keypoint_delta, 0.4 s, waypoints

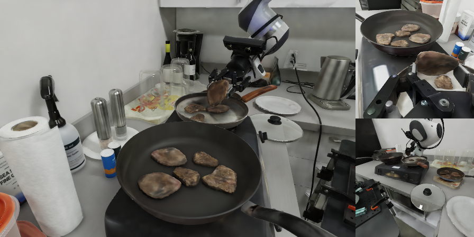R 132 237 618, -59 39 -71, -78 -4 63, 64. Camera 481, 0 48 88, 100 -1 0

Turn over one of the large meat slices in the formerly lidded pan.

R507544475448484531527519493
